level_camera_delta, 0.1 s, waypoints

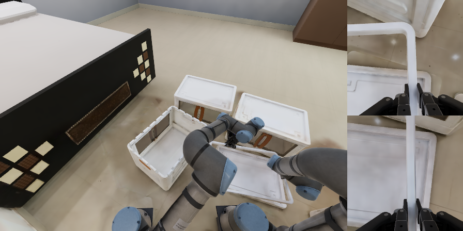R 707 971 314, 4 98 18, 98 -1 -18, 16. L 395 970 552, -33 94 7, 18 -1 98, 16. Camera 1138, 0 76 65, 100 0 0

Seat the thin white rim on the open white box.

R497484503500502500484 L491481494500501500484
